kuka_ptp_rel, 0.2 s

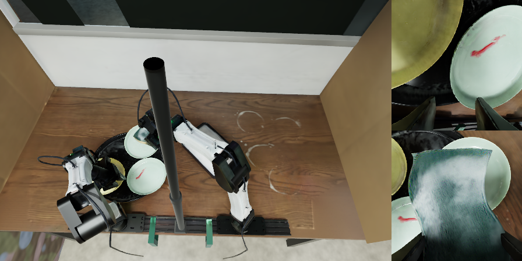R joints 48 111 96 -42 -6 -9, 321 133 167, 27 46 -84, 86 -51 0, 59. L joints 33 69 40 -69 25 1, 153 264 88, 12 -43 -90, 53 -74 42, 39. Camera -168 -39 987, 55 -1 -84, 2 -100 3

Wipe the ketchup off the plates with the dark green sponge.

R: GRIP(17.5)
L: PTP_REL {A1 -1.30, A2 -0.30, A3 -2.86, A4 3.08, A5 0.27, A6 -2.16}
L: GRIP(40.3)
